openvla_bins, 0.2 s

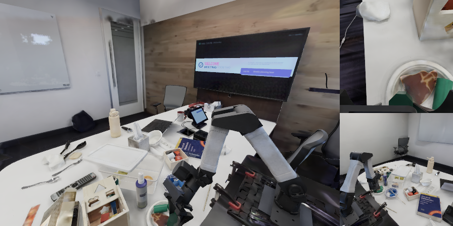R 23 440 563, -60 79 -12, -52 -27 81, 53. Camera 648, 3 -94 -34

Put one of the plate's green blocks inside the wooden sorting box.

128 128 128 128 127 127 181
